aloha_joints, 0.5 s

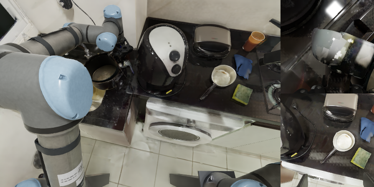R joints -72 -53 -113 -77 82 15, 372 -403 426, 47 1 -88, 2 -100 0, 87. L joints -98 -127 -80 -62 90 -223, 677 116 65, 0 0 -100, -56 83 0, 32. Camera 89 -4 773, 45 0 -89, 0 -100 0
[-1.712, -2.225, -1.405, -1.084, 1.571, -3.884, 0.36, -1.249, -0.929, -1.964, -1.348, 1.438, 0.260, 1.00]

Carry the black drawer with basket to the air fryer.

[-1.710, -2.123, -1.420, -1.173, 1.570, -3.882, 0.00, -1.249, -0.929, -1.964, -1.348, 1.438, 0.260, 1.00]
